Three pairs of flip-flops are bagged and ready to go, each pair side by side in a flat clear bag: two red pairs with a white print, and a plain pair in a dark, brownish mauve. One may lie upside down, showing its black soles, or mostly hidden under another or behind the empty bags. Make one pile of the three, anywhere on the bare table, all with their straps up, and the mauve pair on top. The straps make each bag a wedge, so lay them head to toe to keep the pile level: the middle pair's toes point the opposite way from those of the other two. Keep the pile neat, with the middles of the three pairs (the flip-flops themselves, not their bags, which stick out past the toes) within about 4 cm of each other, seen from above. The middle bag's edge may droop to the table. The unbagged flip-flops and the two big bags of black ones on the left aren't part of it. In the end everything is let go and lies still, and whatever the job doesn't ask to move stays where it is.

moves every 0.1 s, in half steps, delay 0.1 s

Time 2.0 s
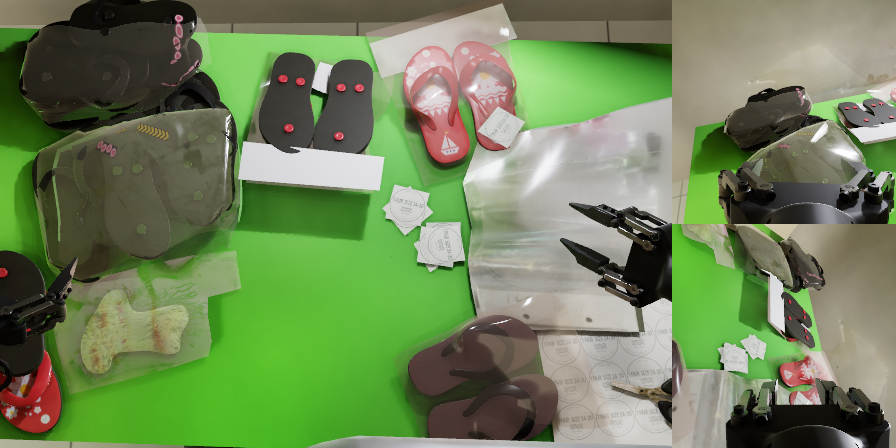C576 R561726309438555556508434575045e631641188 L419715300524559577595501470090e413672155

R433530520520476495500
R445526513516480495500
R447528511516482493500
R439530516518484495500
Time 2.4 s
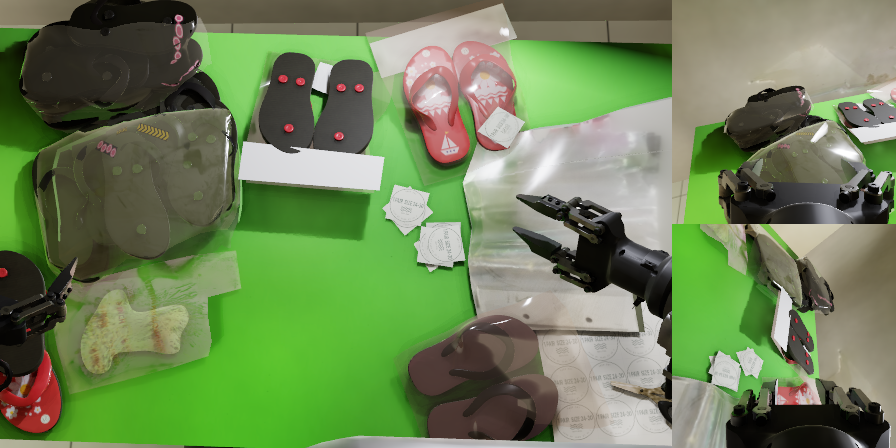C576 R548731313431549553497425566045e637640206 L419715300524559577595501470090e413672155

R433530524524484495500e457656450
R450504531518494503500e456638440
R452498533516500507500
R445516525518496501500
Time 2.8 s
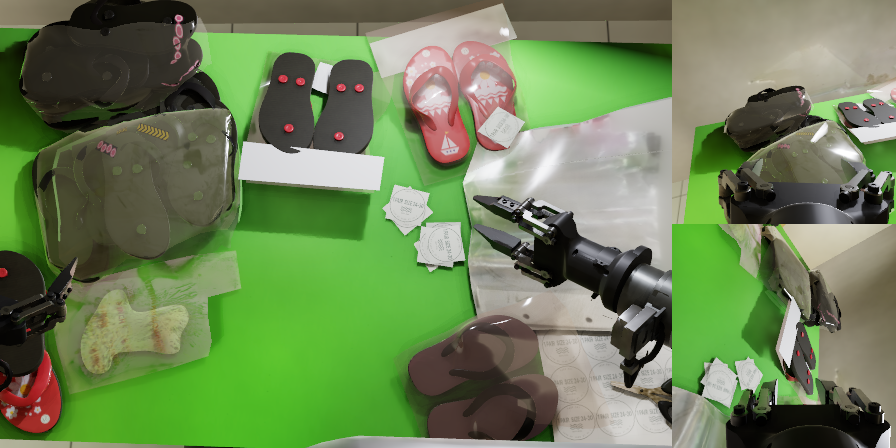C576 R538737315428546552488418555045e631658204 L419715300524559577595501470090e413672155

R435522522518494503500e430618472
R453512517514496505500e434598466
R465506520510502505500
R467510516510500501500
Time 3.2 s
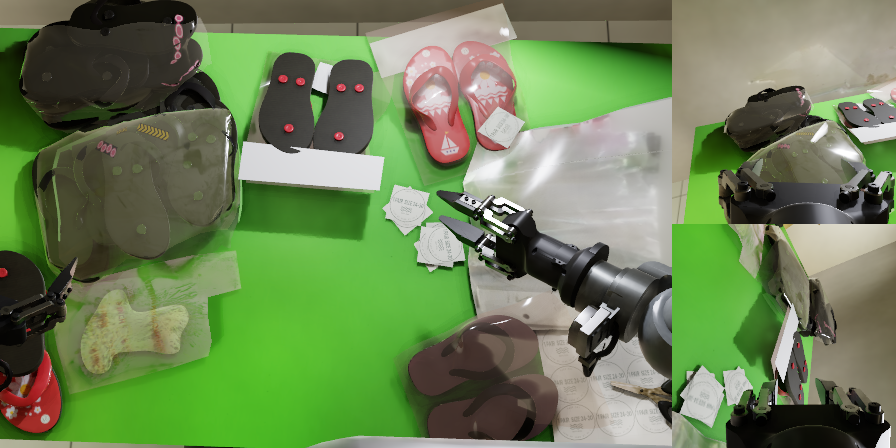C576 R528741318426540554485412545045e621676199 L419715300524559577595501470090e413672155

R467510512510498501500e443562479
R473510510508498502500e434562472
R481504513506502504500
R484504509504502502500
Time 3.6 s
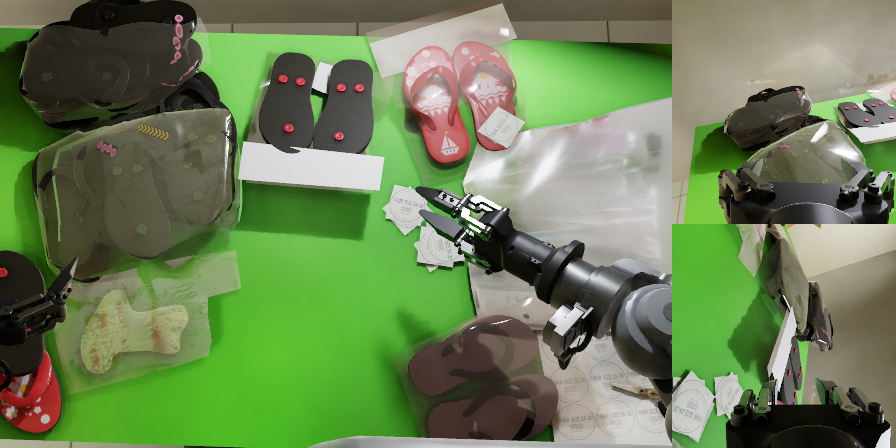C576 R522743320425536555485409539045e611686196 L419715300524559577595501470090e413672155

R486504507504500502500e455534483
R486504505504500502500e449538479
R488502509504504502500
R488504505504500502500
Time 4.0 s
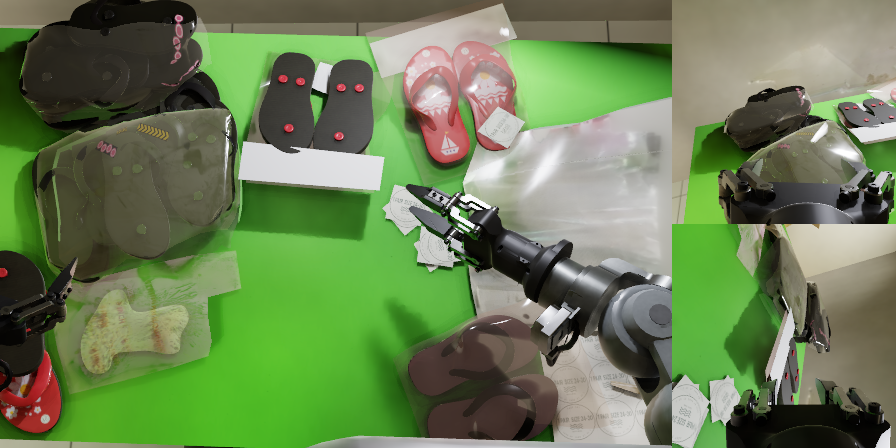C576 R519744321424534556485408536045e604692194 L419715300524559577595501470090e413672155

R490504503
R494504502e480514493
Re482512493
R502498504
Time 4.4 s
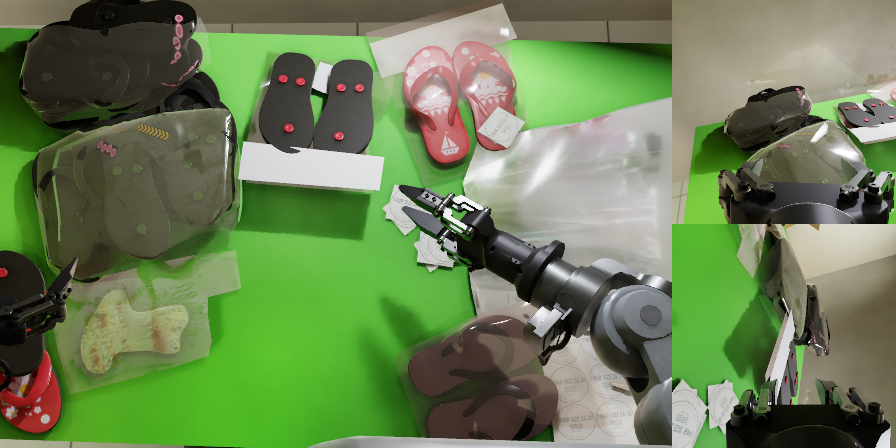C576 R518744322424533556485407534045e601694194 L419715300524559577595501470090e413672155

hold
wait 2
R485524513
R469548524
R462550528
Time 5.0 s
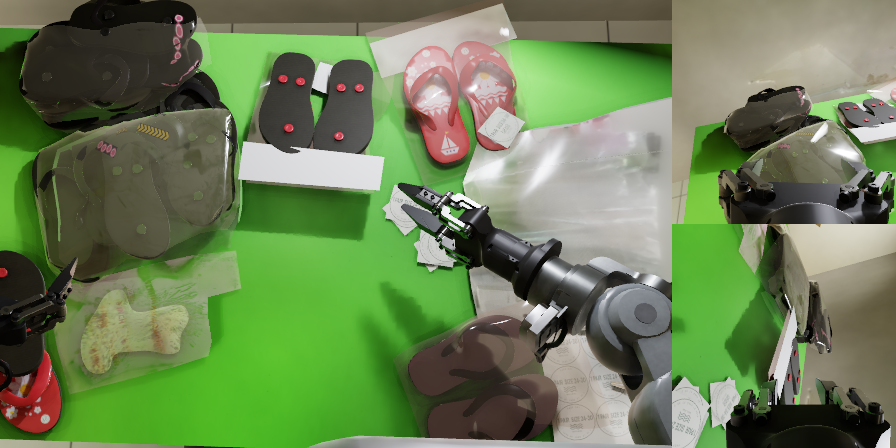C576 R517748323424534556485407535045e599696195 L419715300524559577595501470090e413672155

R473528520502502500500e448534509
R475518520e446532505
R471514522
R473514522
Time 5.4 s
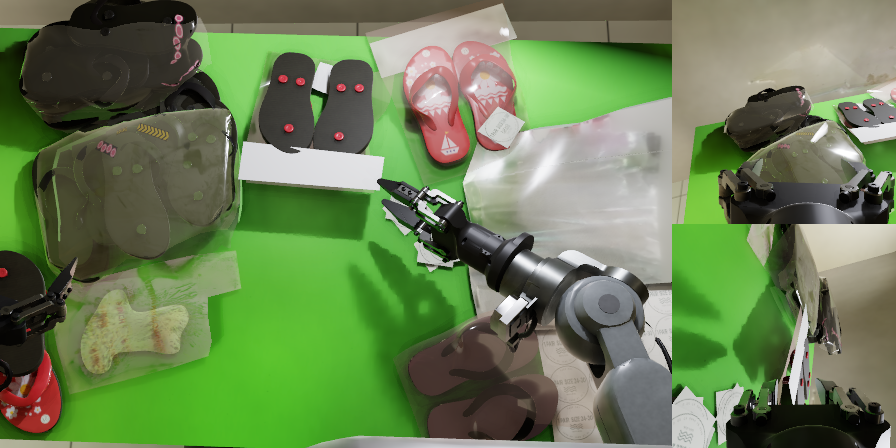C576 R511755327425534557484407534045e590702198 L419715300524559577595501470090e413672155

R479510517
R483506515e464518508
R483504513e462518504
R485500515
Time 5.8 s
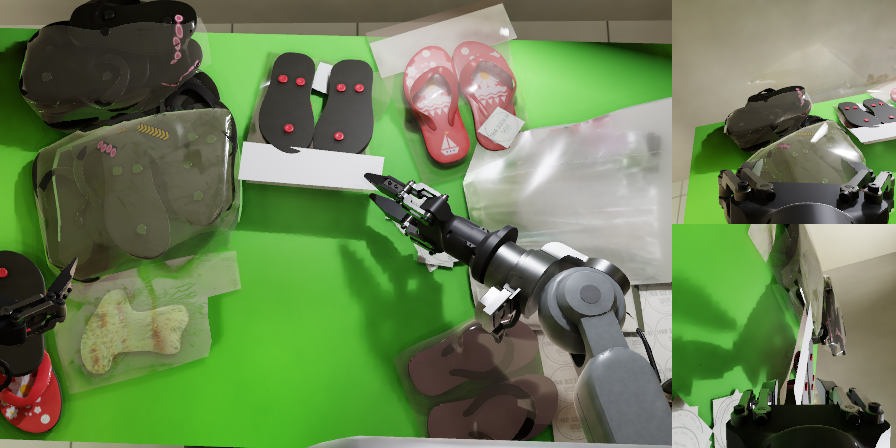C576 R507757330425534557484407534045e585705200 L419715300524559577595501470090e413672155

R489500513
R489502511
R486502509
R486502509
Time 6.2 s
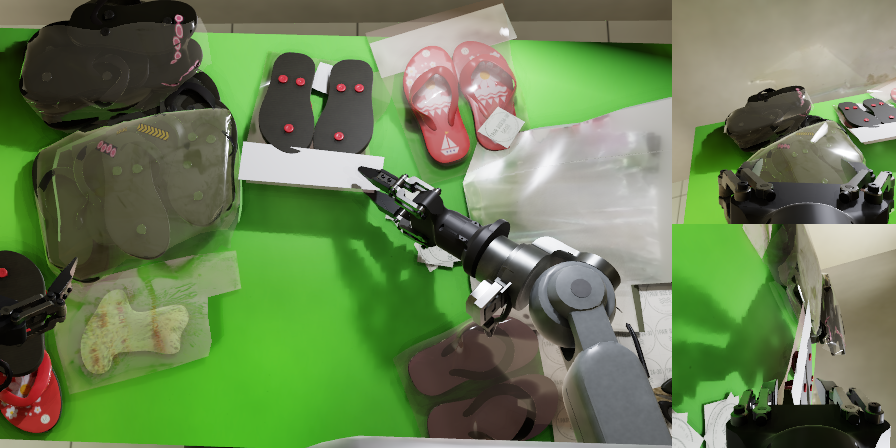C576 R505758332425533557485407534045e582707201 L419715300524559577595501470090e413672155

R492502506500500500460e482508503
R496500502500500500460e486506501
R498496502500500502466
R498498500500500500485
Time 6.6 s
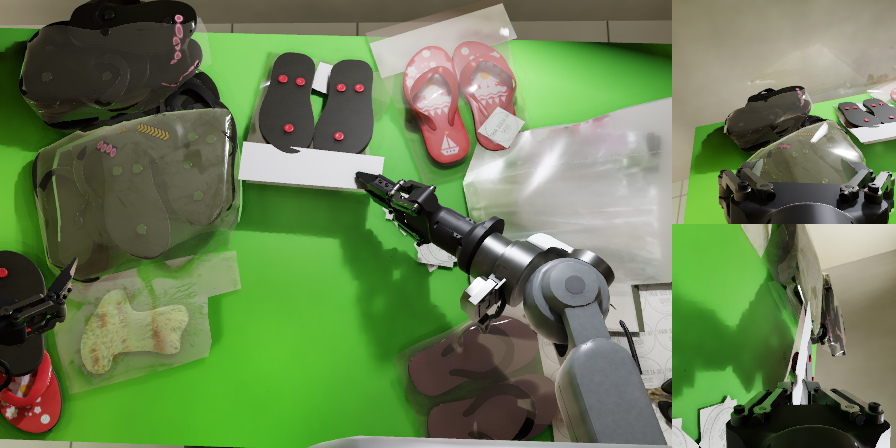C576 R504758333425533557485407534012e580708202 L419715300524559577595501470090e413672155

R500504500498500498492
R500504498498500500493
R500504498500500500493
R500504498
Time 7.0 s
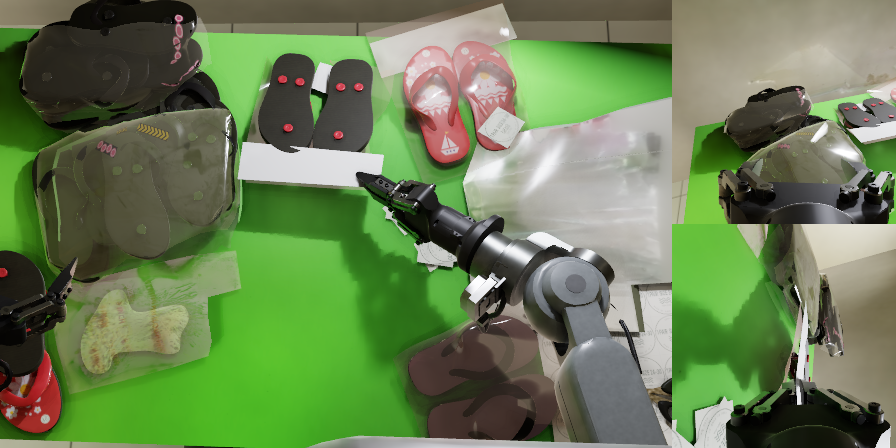C576 R504758333425533557485407534008e580708202 L419715300524559577595501470090e413672155

R500504498
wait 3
R500472500
R500442498
R500440500
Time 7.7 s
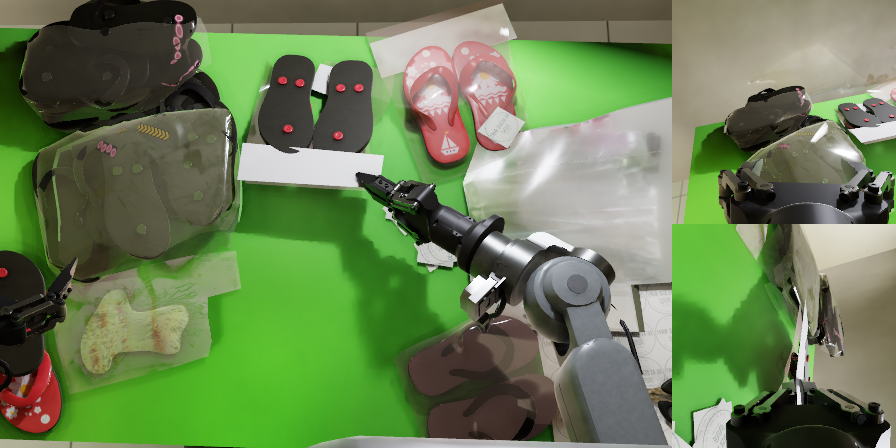C576 R504755332425534557485408535007e580708201 L419715300524559577595501470090e413672155

R502434504498500504494 Le478478497
R506426502490502509500 Le472472496
R506416504493504510500 L502504498
R506414504493506514500 L502500500
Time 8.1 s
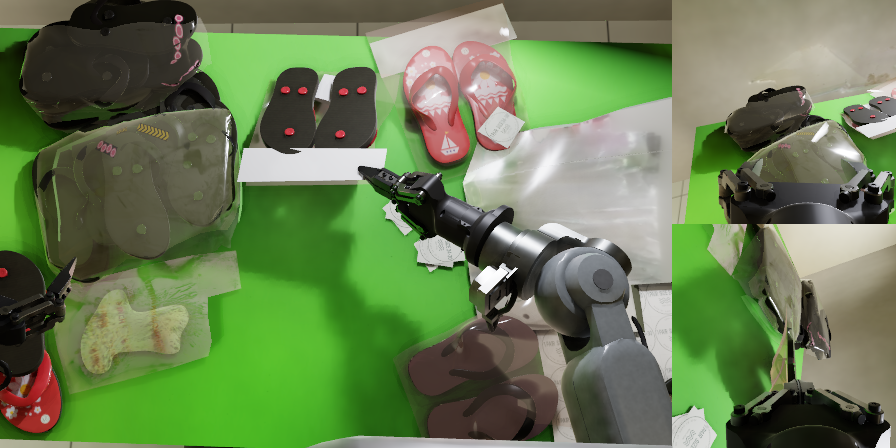C576 R504744331424535555488410541004e581707200 L419715300524559577595501470090e410669154

R506410504489508517497
R508408504487508517497 Le470470498
R504434504497504512497 Le464464498
R508436506493506514497 L502504496
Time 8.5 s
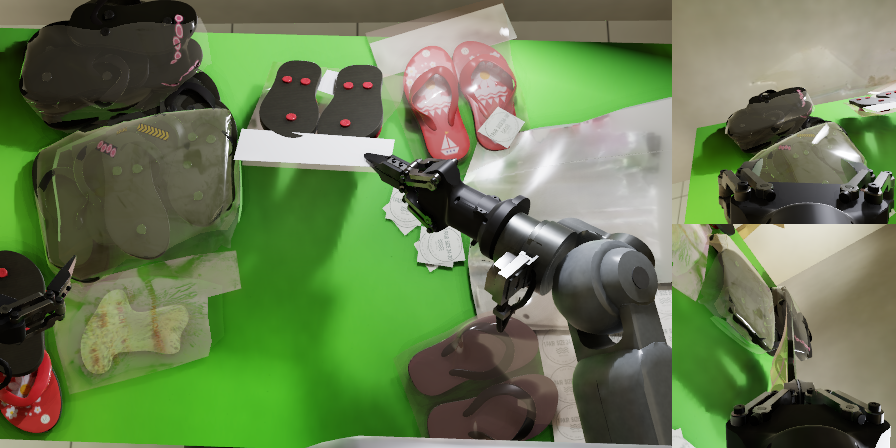C576 R505731331424533556500414551004e582706198 L419715300524559577595501470090e408667154

R512426501479510523497
R508434506491506517497
R510448503491506517497e480506497 Le470470500
R514450501479510523497e474508494 Le464464502
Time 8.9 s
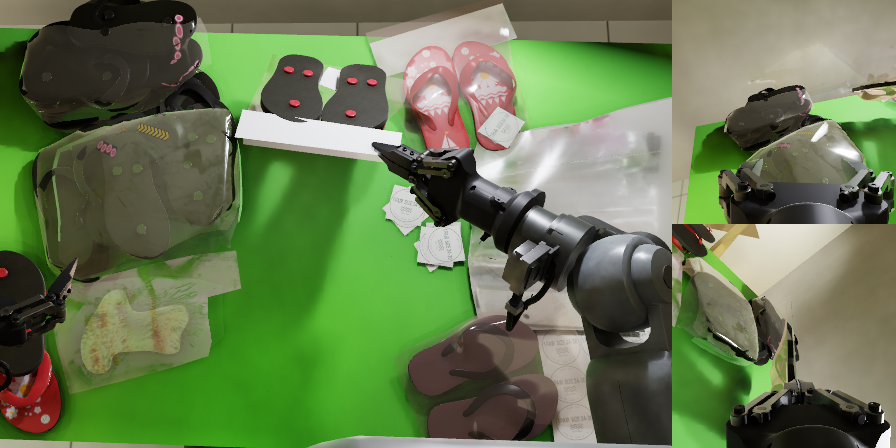C576 R507722330423531555512421561004e583706198 L419715300524559577595501470090e407665154

R516436507480514527497
R516438505480514527497
R516442505478514527497
R518446505478512527497 Le472470504
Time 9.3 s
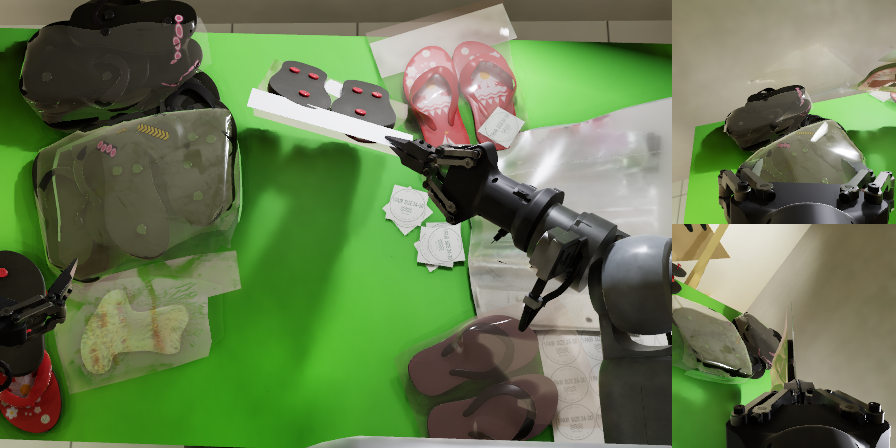C576 R511714330423528557531439573004e579707197 L419715300524559577595501470090e403661154

R520450505478512527497e506498500 Le468466504
R522454507477514525497e508496498
R522460503479512523497
R522462503479512525497
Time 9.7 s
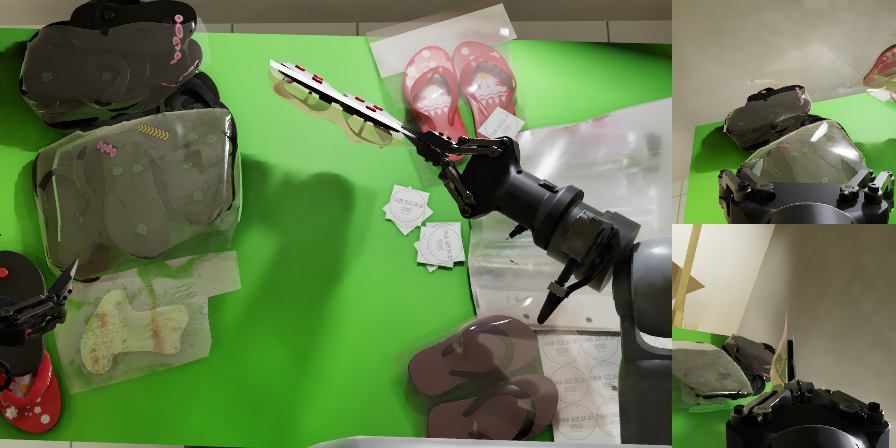C576 R514707330423525559548462579004e579707196 L419715300524559577595501469090e400658155

R522466505478514527497 Le474474506
R522470505478514527497e502498494 Le472470506
R522474505478512527497e506496492
R526484502475512523497
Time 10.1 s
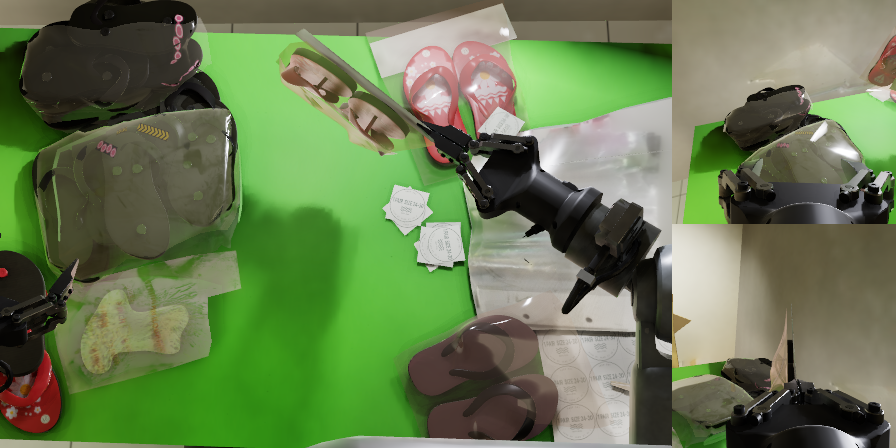C576 R518703330424521561560489579004e577707194 L420715299524559577595501469090e398655155

R528488504475514523497
R524488503477514525497 Le478476505
R522490503481512523497e507494488 L525498517496508506490e446480535
R520494505483510521497e519490487 L552498527491518513490
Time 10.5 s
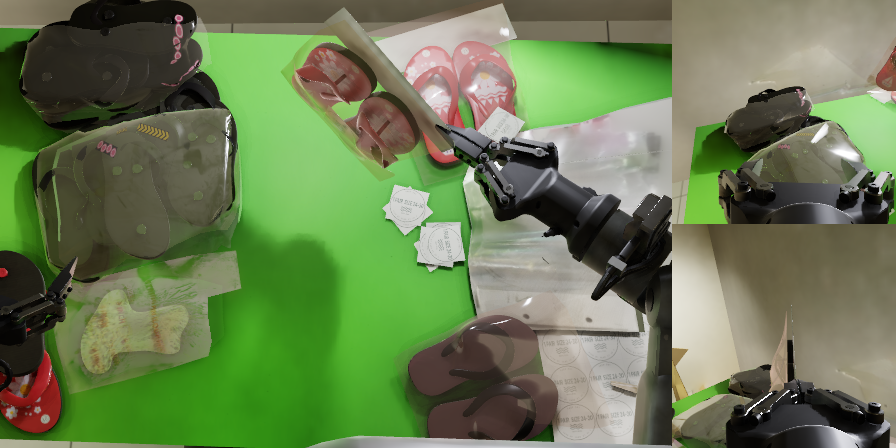C576 R523703329425520563566515573004e574707192 L420715300524560576595501469089e394654157

R518504501483508515497 L568492534493522510493
R518504501485508515497 L568492534495522510500
R518502503485510517497e513490485 L568494534493522510500e405478614
R518504503483510517497e525486484 L566492534493522510500e403460628
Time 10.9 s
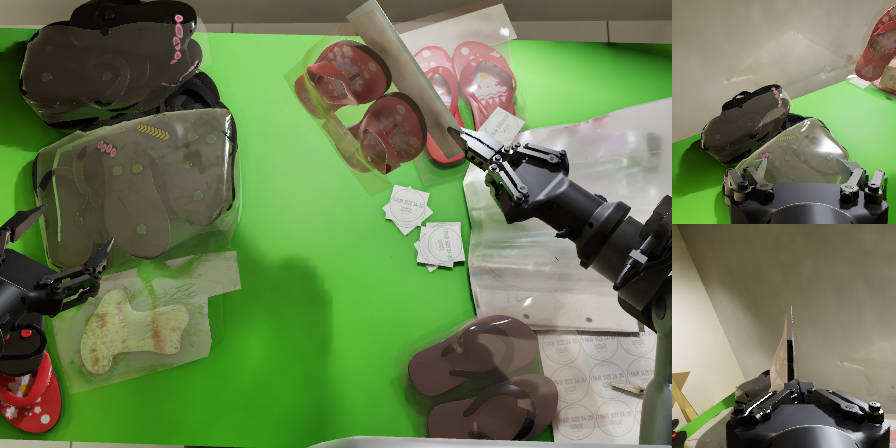C576 R526704329427519565567533566004e576706190 L432714307529567569589507456081e380655173

R516512495483508515497 L564498530493524510500
R516512499483508517497 L564498532493524510500
R518510501483510517497e517488487 L558500533493522510500e437424660
R520510503485510517497e527484484 L558498533495524510500e447374681
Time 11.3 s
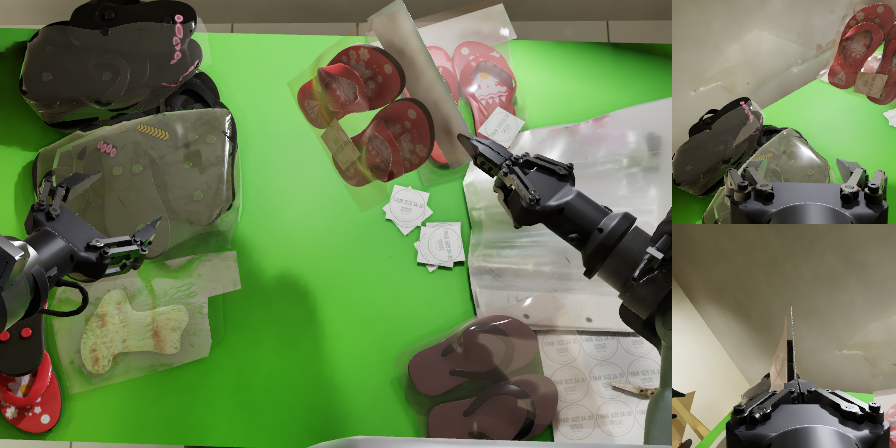C576 R529708328428519567566551556004e577704187 L445713313535572560580510441081e364646202

R516520495483506515497 L558502533493524510500
R516520497483508517497 L552502531493522510500
R516510501485510517497e513488487 L548504533495522512500
R516508499483510517497e535480484 L554504535495524510500e559388647
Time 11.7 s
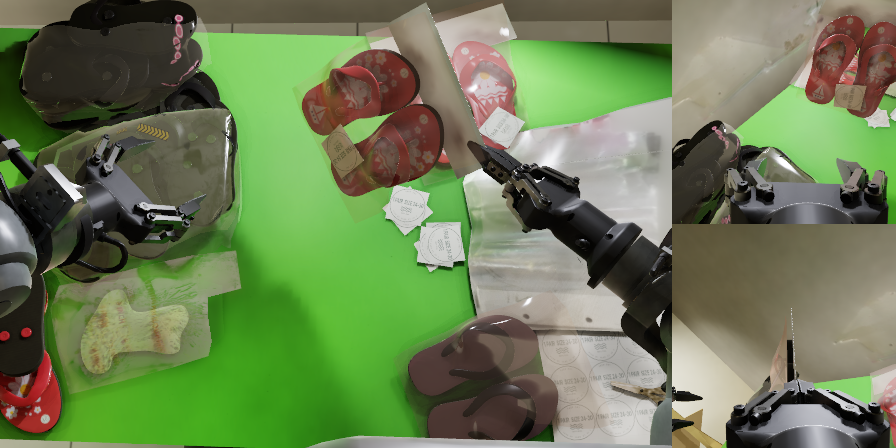C576 R533712327430519569561565545004e579702185 L458712320540577550568512427081e360617239

R514510493483506515497 L554500537495524510500e563414624
R514504493483506515497 L554500537494522508500
R516494497483508515497e547470487 L558500537496522506500
R512492495485506513497e547470489 L552500535496520506500
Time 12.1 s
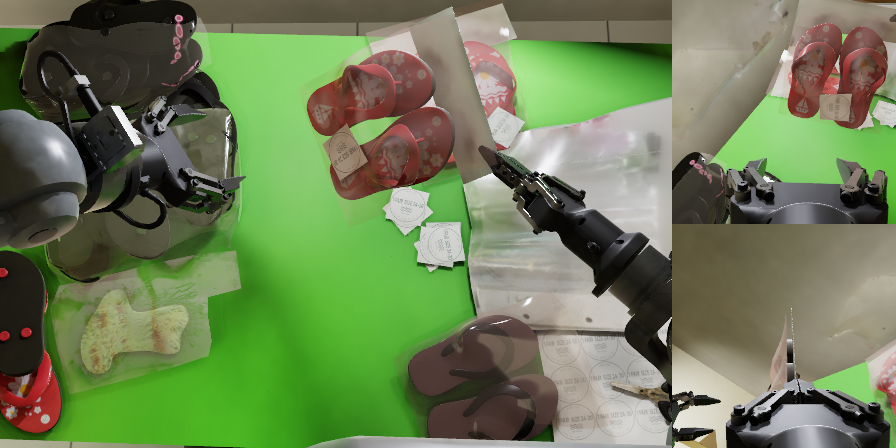C576 R536714326432519571554578531004e584699182 L470711326543582539552512416081e372601263

R504492496492504506497 L534500526498512502500
R500494498 L527500522498508502500
R498490502e544474503 L529504516496510502500e540476540
R498488504e560466506 L529500518498510502500e542476536
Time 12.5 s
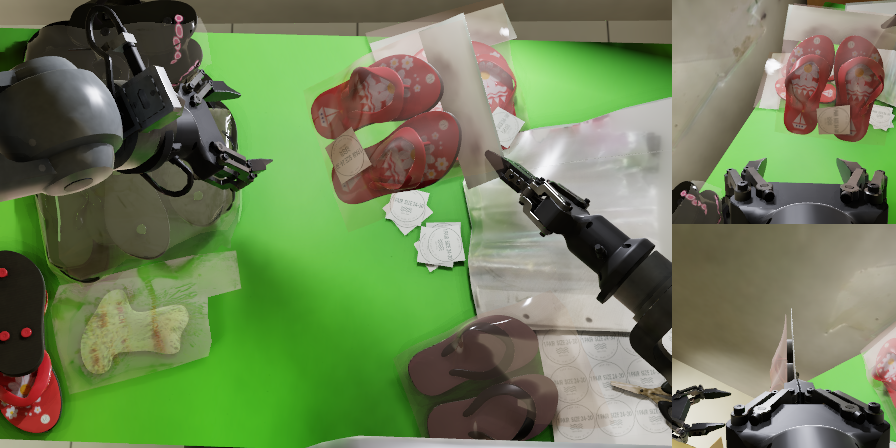C576 R537714326433520572551582525004e590695180 L478711330545583532543511410081e380597273

R496498496 L519502519500508502500
R496494498 L517502515500506500500
R500490504e551468511 L517502511500504500500
R500492504e567458514 L514502507498504502500
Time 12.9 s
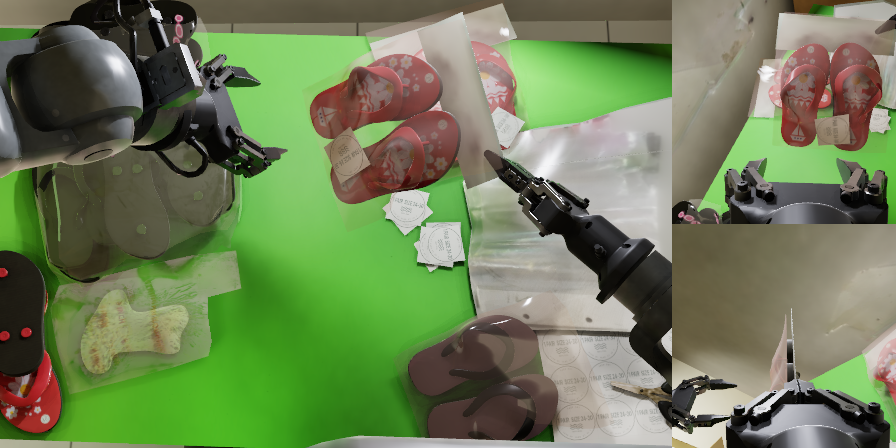C576 R537713326433520572551582525004e596691180 L482711333546584529537511408081e386594278

R496506494 L514502507
L513504509500502500500
Re553460515 L512506505498504500500
Re563452518 L512504505e519490513
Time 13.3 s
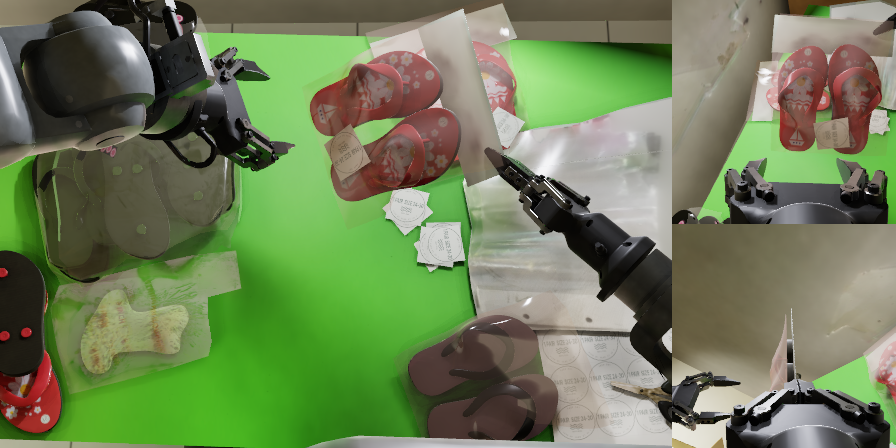C576 R537712326433519572551582526004e602687182 L484711334546585527534511407081e388593280

R498508494 L508502506
L502504502
L500504502
R502498504
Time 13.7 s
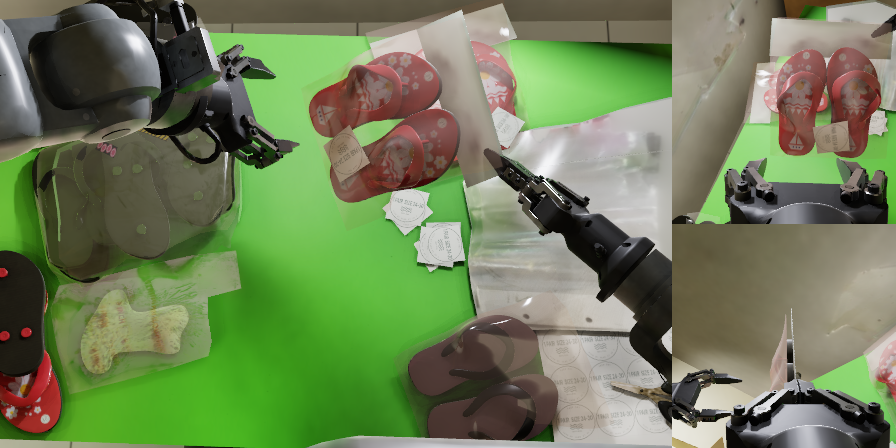C576 R537713325433520571551582526004e608683183 L485710335546585526533510406081e390592281

hold
hold
hold
hold
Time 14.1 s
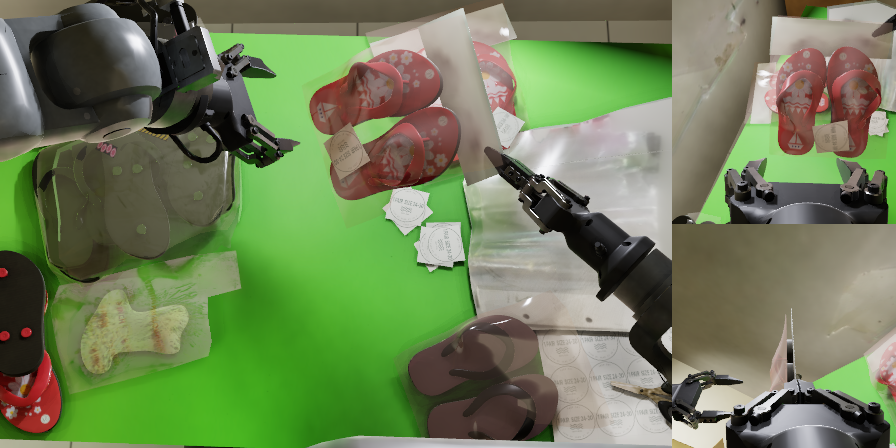C576 R537713326433520571551582526004e609682184 L485711335546585526533511406081e391592282

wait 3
L525514511502502500500
L549526523
L553526523502502500500
L552526527504502500500
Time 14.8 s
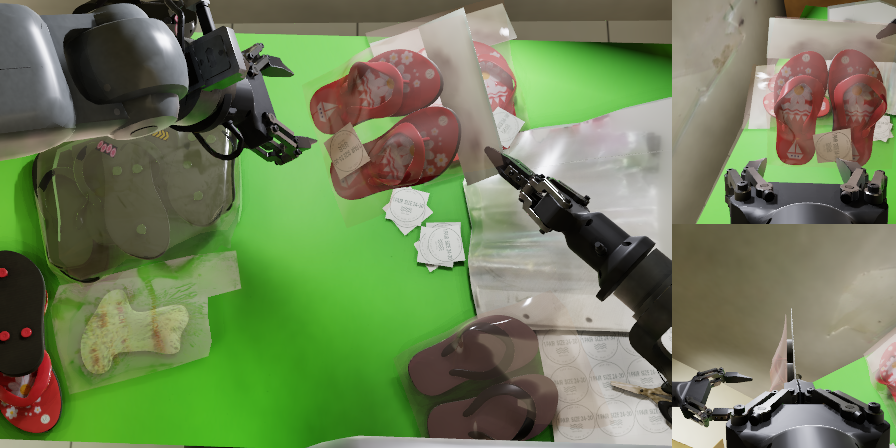C576 R537713326433520571551582525004e609682184 L491715337546585526533511406081e396594287

L552526525504504498500
L547524521
L525512517
L519512513
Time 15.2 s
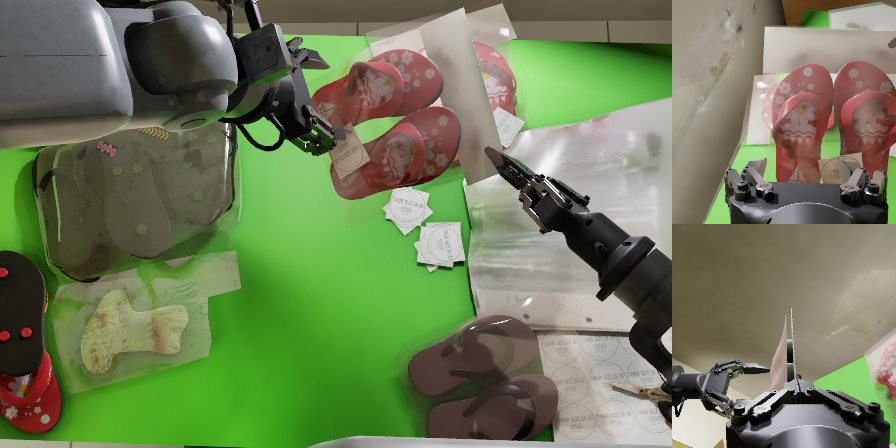C576 R537713326433520571551582525004e609682184 L500720342547584527531513406081e404598295

L519518511
L520520507
L512510507
L510508507e502516506
